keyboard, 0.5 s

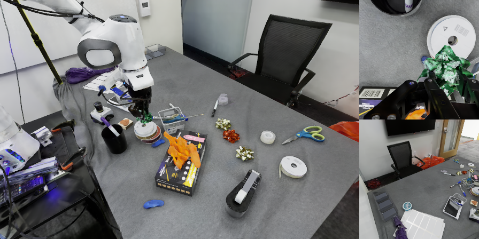R -161 463 552, -2 100 2, 31 -1 95, 32. Camera 616, -4 66 75, 100 5 0

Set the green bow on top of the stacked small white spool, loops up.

> a11 f20 w27 q4 x32
